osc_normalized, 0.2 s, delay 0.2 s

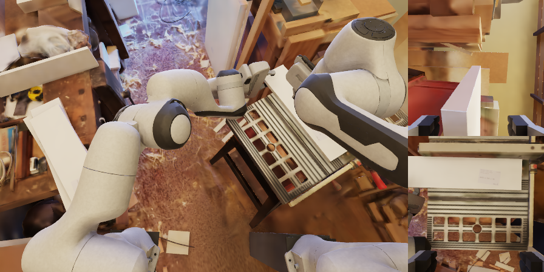R 400 -215 265, -1 -1 -100, -84 -55 1, 77. L 673 -189 15, 30 -95 -11, 6 -9 99, 63. Camera 72 62 852, 37 2 -93, 4 -100 0

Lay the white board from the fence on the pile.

[0.000, 0.000, 0.000, 0.000, 0.000, 0.000, -1.00, 0.001, 0.002, 0.002, 0.000, 0.000, 0.000, -0.68]
